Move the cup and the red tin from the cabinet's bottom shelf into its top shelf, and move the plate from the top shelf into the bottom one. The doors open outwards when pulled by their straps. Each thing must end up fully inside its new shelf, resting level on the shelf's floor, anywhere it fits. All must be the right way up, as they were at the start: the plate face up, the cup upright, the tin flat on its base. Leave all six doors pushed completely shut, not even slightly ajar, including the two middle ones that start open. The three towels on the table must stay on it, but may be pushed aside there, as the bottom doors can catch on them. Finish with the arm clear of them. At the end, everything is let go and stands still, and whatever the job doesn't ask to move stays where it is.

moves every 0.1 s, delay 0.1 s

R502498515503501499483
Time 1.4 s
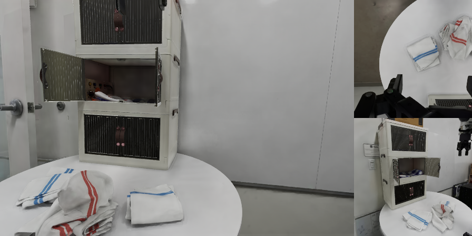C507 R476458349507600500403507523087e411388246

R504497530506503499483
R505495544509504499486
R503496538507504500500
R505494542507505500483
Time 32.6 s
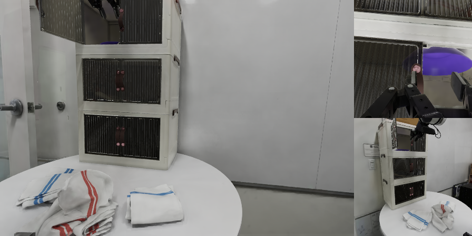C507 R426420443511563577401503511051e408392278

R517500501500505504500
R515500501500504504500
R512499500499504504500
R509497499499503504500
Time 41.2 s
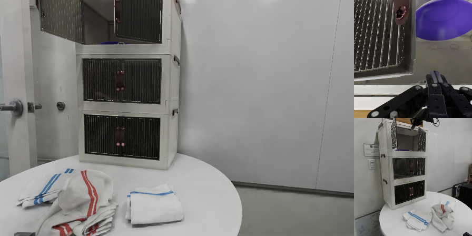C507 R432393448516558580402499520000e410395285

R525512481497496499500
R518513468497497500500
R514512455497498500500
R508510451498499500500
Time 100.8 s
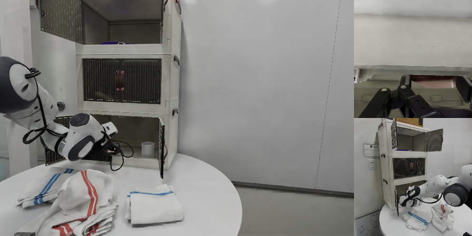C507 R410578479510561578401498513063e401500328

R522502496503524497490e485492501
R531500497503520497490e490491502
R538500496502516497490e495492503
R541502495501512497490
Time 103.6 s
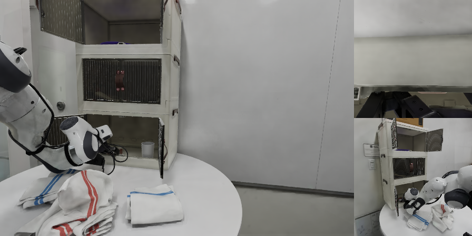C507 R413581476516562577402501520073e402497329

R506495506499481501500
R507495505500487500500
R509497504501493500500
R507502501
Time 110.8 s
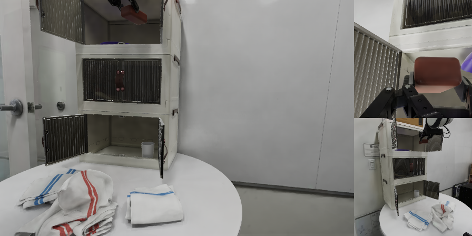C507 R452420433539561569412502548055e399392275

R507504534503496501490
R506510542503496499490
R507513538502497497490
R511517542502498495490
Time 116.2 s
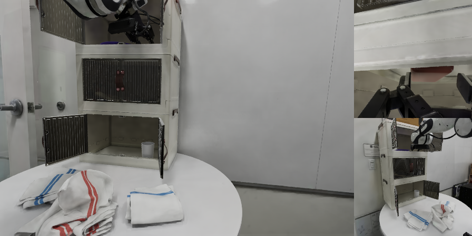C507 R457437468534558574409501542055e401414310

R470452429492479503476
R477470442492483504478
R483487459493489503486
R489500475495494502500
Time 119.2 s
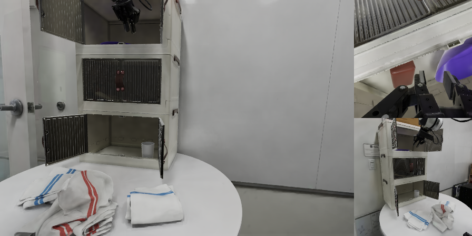C507 R442429453502573568418462543030e411400295

R495480511498513534500e527513515
R496479509499510529500e524511512
R497481508500507522500e518510510
R497486508501504514500e512508509
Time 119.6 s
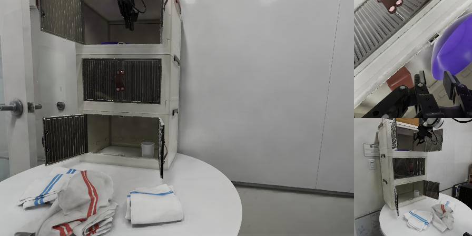C507 R442425454490574567437443553030e417402297

R496491508501501508500
R494494507501500505500
R494494507501499504500
R496494506501499504500
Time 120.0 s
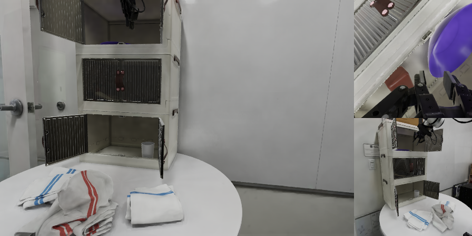C507 R442424455488573567441440555030e418403298

R497494505501499503500
R498495504501499503500
R499497503
R499499502
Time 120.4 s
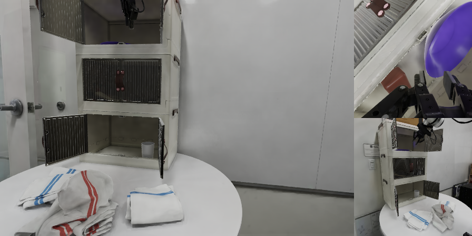C507 R441423456486572567443438554030e419404299

hold
hold
hold
hold
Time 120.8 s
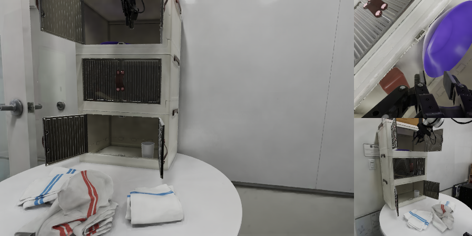C507 R441423456485572567443438554030e419405300

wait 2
R497511509
R494521520
R493527526
R493530532
R495527533
R496521530503501498500
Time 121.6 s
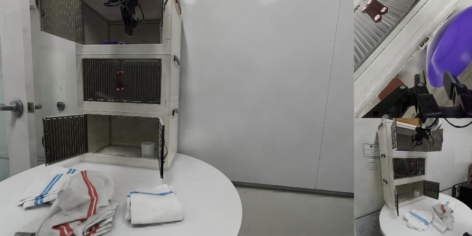C507 R439432462483574566443438554030e420409305

R497516527503501498496
R497512523503501498500
R498509520503501498500
R498507518503501498500
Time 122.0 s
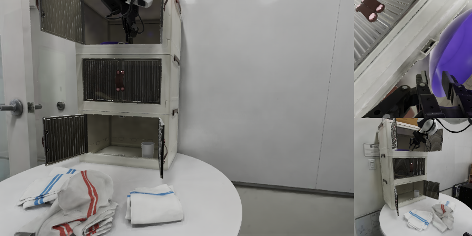C507 R438438467483573566443438554026e420413310

R498505515503501498500
R498504514502502498500
R498504514502502497500
R498505514502502497500
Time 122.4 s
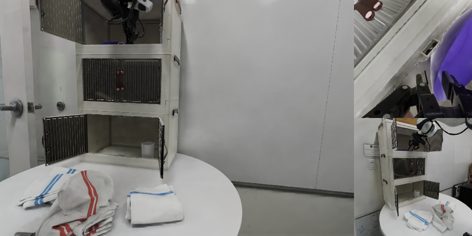C507 R438440469482573566443438554026e421416312

R498505513502502497500
R500504511502502497500
R500501509502502497500
R501499507502502497500
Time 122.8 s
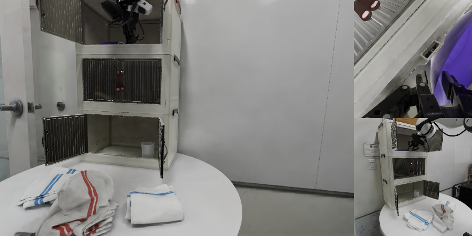C507 R437442471482573566443438553026e421417313

R500498507502502497500
R500498506502502497475
R500499506502502498474
R500500505501502498478
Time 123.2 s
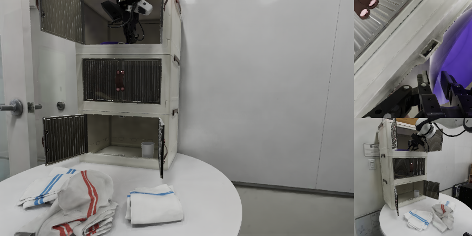C507 R437441472483572567443437553012e421418314

R501501503500502498488
R502500502
R502501501
R502501500
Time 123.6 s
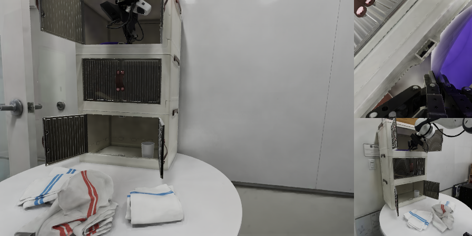C507 R437441473485572568442438553005e420418314

R502502500
R502502499
R501502499
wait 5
R501484499503501499496
R502468498506502499496
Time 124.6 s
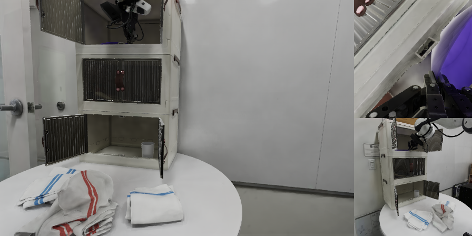C507 R437441473486572568442438554005e420418314

R498454486507503499496
R492444473507503500496
R488453457504503501496
R487467444
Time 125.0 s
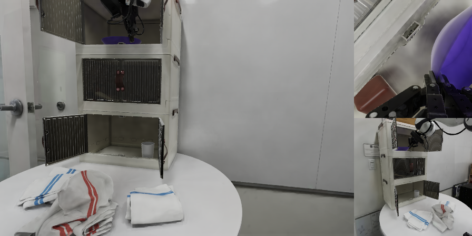C507 R438429471489567574443435550005e419413310

R487482436
R489493445
R488498443498501502496
R487500441
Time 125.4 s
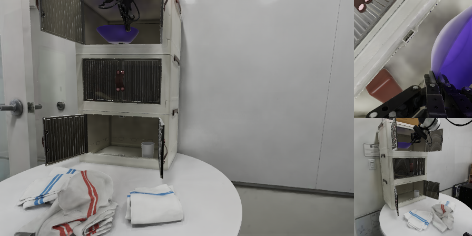C507 R437424460491567573444436552005e416403298

R486500437498500502496
R486498445
R485497443499499502496
R485497441499500502496
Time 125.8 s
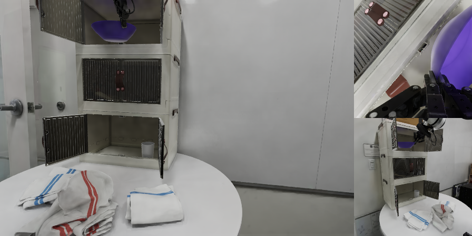C507 R436425448492569572445437554005e414396286

R484498437
R485498446
R485498444499499502496
R485498442
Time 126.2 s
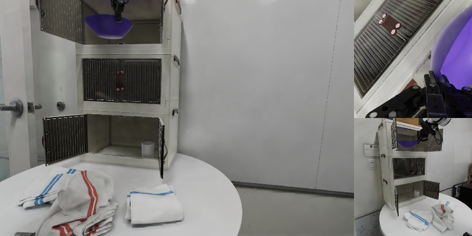C507 R435424435492570571446437556005e412391274

R484499438499500502496
R485499446
R484505446499500502496
R485512446498500502496
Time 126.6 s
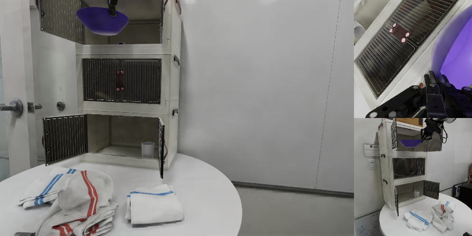C507 R433424423492571570446438557005e410389263

R486519443498500502496
R488515454
R489524465499500501496
R490533475
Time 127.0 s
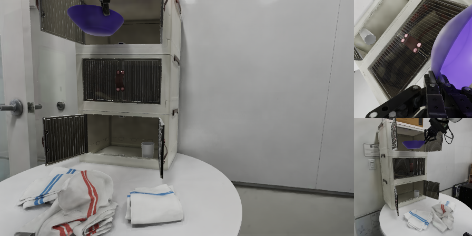C507 R432429412492573568447439559005e408388255

R490543482499500501496
R490537486
R489537489
R490537492501498502496
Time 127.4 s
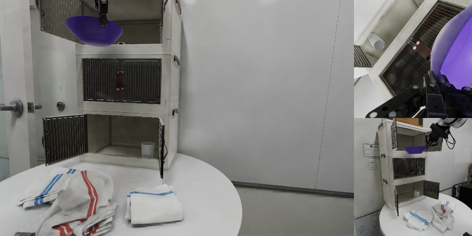C507 R431442410493575566448441562005e408388253

R490542494500498502496
R492535495
R493537496
R493538497500498501496
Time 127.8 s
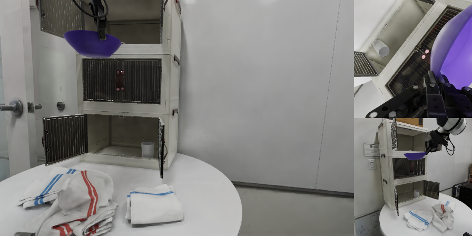C507 R430454409492576565449441563005e408388255

R493543497
R494535496
R495537497
R495538497500498501496
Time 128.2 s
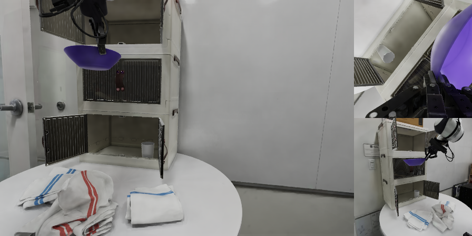C507 R430466409491577563449442563005e409389260

R495543496
R495535496
R495537497500499500496
R495538497
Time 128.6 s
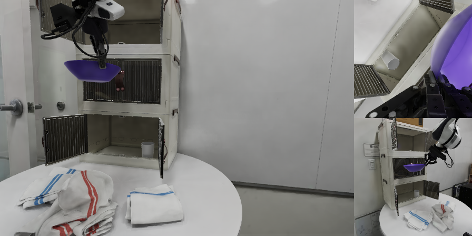C507 R430478410490578562449442564005e410389266

R495542497500499500496
R496535497
R497537497499499500496
R498538497
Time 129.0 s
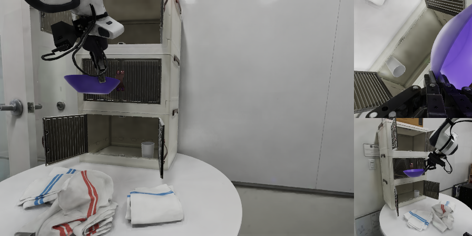C507 R429490410490579561449443565005e410391273

R498541498
R498533500500499500496
R497534502
R497536504500500500496
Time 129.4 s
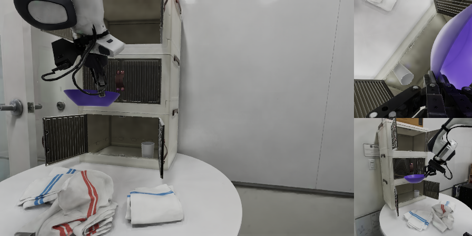C507 R429503408489580559449445566005e410393280

R496540505
R496533505
R497535506500499500496
R498537507
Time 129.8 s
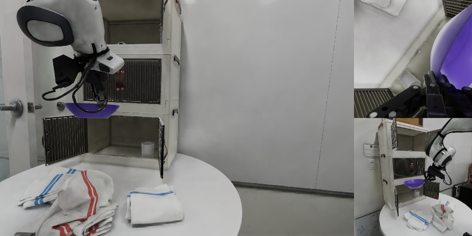C507 R428515409489581558449445567005e410396288

R499541507500500500496
R500533507
R500534511
R500535515500500500496
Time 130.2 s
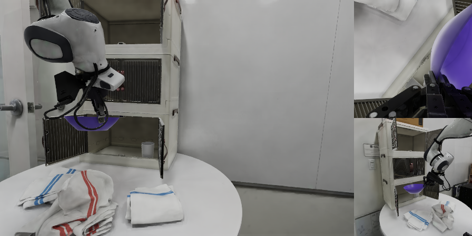C507 R428527409488582556449446568005e410401297

R499539519
R499532517
R500531522501501501496
R500530528
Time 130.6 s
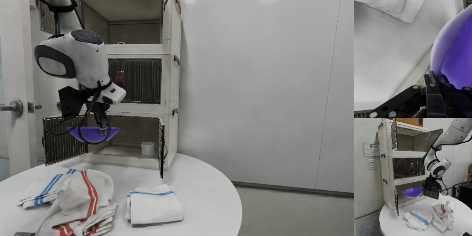C507 R428538413488583554449448568005e411408306

R500531534
R499525529501501501496
R501522534503501500496
R502519539504501500496
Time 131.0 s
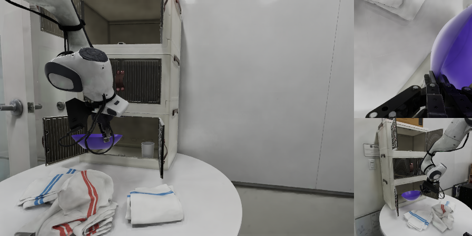C507 R429547421488583554449448569005e411416314

R504517546505501500496
R503513539505501500496
R504513541505501499496
R505513544506501499496
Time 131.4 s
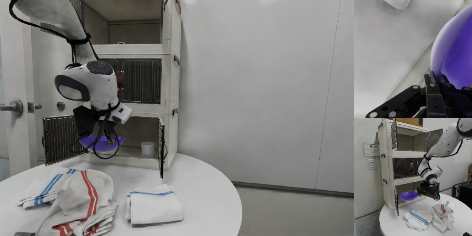C507 R429552431488582557449446567005e411425320

R506513549507501499496
R505510542506501499496
R504510544507501499496
R503509546507501499496
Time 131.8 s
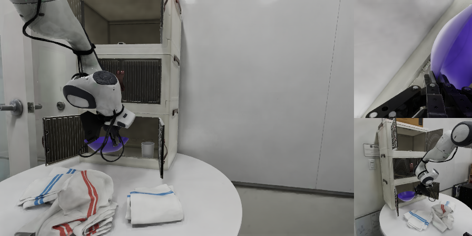C507 R430556442489579560448443564005e412435326

R501509552508501498496
R501507544507501498496
R498507545507502499496
R496507548507502499496
